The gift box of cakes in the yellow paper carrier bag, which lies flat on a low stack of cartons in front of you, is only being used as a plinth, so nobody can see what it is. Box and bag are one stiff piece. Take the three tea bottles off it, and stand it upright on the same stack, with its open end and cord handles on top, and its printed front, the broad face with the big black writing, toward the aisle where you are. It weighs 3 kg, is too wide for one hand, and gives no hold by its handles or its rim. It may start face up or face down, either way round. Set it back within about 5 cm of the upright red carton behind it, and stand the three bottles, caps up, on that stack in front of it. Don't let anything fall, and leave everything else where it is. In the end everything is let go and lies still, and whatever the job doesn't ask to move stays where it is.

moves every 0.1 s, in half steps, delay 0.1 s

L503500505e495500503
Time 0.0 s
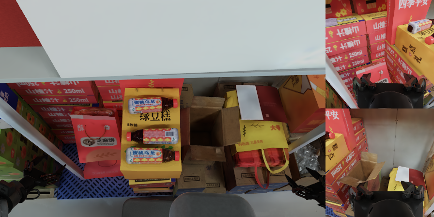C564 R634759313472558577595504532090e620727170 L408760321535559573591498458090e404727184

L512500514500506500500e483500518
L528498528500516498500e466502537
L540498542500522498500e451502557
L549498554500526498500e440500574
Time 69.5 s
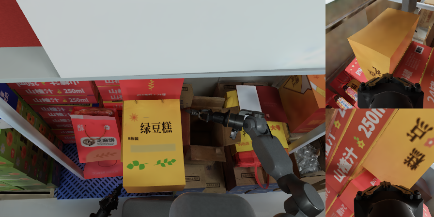C564 R533784387405514529471424441000e632756281 L466806309562465570542590507000e401756209

L474496496538540554500e447468569
L470502496532532543500e459470555
L478502499520520527500e477482535
L492504501506508511500e492494515
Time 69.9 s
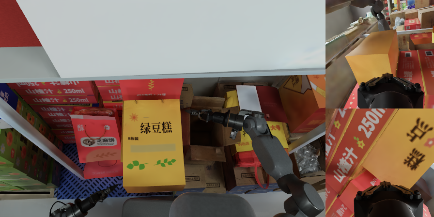C564 R533784387405514529471424441000e632756281 L461805308584474547518596521000e393751219

hold
hold
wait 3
L502498500504502503500e497498504
L508492501512510514500e490488513
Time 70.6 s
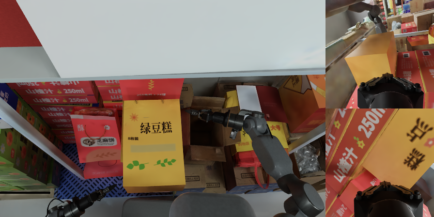C564 R533784387405514529471424441000e632756281 L461806308586476545515596522000e391748222

L514484500524518528500e476470525
L518474505537526540500e466452539
L522470501547536548500e460438549
L520468501557542555500e459424557
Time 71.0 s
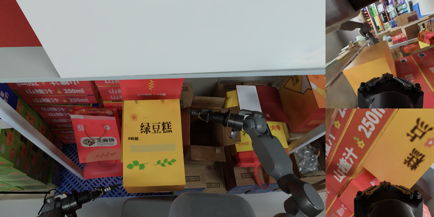C564 R533784387405514529471424441000e632756281 L464803307596490528499592539000e387742227

L514468502566546558500e460410563
L510468499574554558500e466398568
L506468499577560554500e473394571
L504462503580564548500e482388568
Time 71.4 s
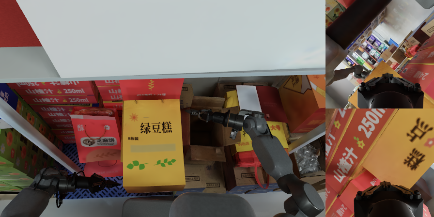C564 R533784387405514529471424441000e632756281 L466798307595532493489552585000e379721241

L504460503579568542500e492384566
L504458499573570537500e503386561
L507460493566570530500e511384560
L506464485555568524500e519396551
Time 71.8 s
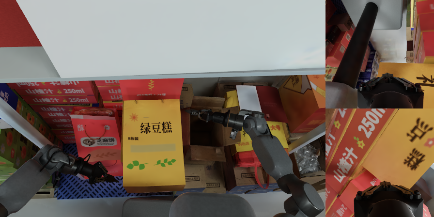C564 R533784387405514529471424441000e632756281 L465791307573565477527503596000e379700253

L507468481544562519500e520416539
L505474482534554513500e522430532
L504480484525542510500e517448523
L504488488513524506500e510470514
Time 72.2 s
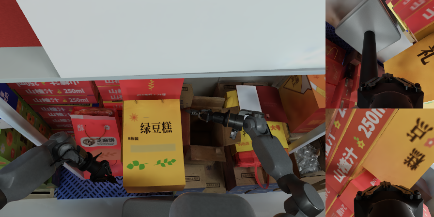C564 R533784387405514529471424441000e632756281 L465787304556578472559486580000e382686260

L505494493506510501500e505488505
L502498498
hold
hold
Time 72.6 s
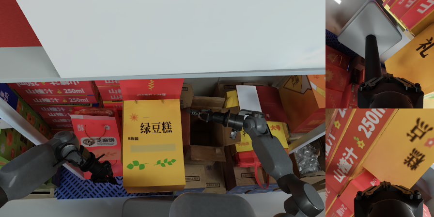C564 R533784387405514529471424441000e632756281 L466786303553580471564484575000e383682261

hold
R490500501 L510500499
R480500499 L520500499
R478498499 L521498497
R480496497e505488507 L516498498e495516503
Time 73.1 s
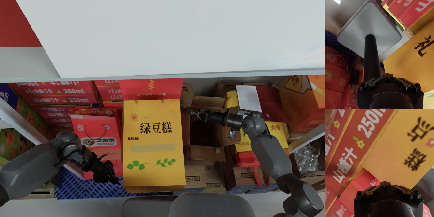C564 R531784387405514529471425441000e632756281 L468786303553580472565483574000e383682262

R484492498e509482507 L512494500e494522499
R490490497 L512490498
R492486499 L510490498
R490490497 L508492499
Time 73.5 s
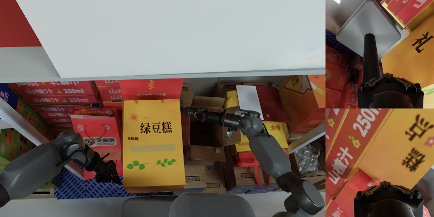C564 R528783386405514529471424441000e633755282 L471784303553580471565483575000e383684262

R489492494 L508494501
R489494492e510484501 L506496499e496516499
R489496494e509482505 L509498497e492522497
R486498496 L511498496
